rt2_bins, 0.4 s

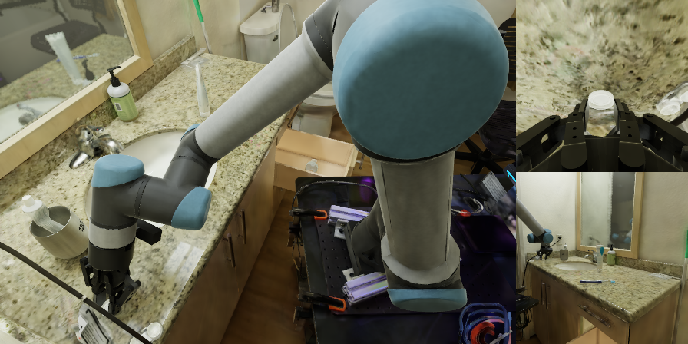R -160 617 28, -47 24 -85, -47 -88 0, 29. Camera -353 322 618, 67 -1 -74, -1 -100 0

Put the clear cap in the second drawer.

0 133 125 147 128 128 128 255
